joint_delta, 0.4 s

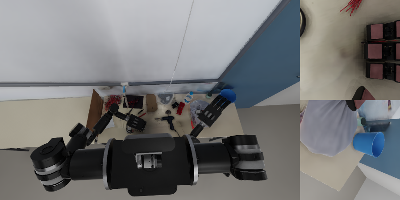R joints 95 -76 -132 -111 -90 87 62, 352 -489 291, 94 -2 -35, -1 -100 0, 117, tips -37 84 167, 68 210 227, 65 238 202, 64 257 170. L joints 45 86 140 45 74 80 98, 271 137 16, -86 1 -52, -33 75 57, 30, tips -21 -99 157, -32 -126 145, -38 -144 119, -38 -166 96. Camera 6 -9 1386, 39 -1 -92, -5 -100 -1

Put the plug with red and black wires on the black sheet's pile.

Rm499500500r499500500 L503486492563518497443499t499500500i500500500m500500500r500500500
